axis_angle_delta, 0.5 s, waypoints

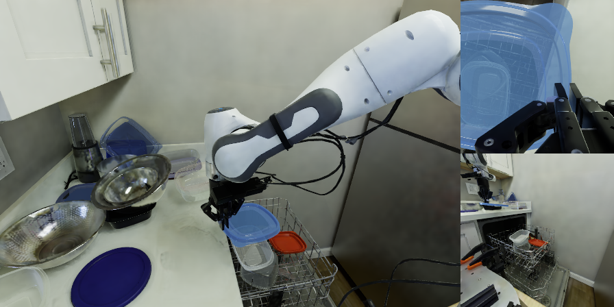R 418 388 80, -5 -3 -100, -17 99 -2, 9. Camera -81 528 551, 87 -27 -42, -29 -96 2

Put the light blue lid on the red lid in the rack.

position: 4.8 -17.1 -11.9; rotation: 0.17 0.06 0.98 36.6; gripper: 0.0
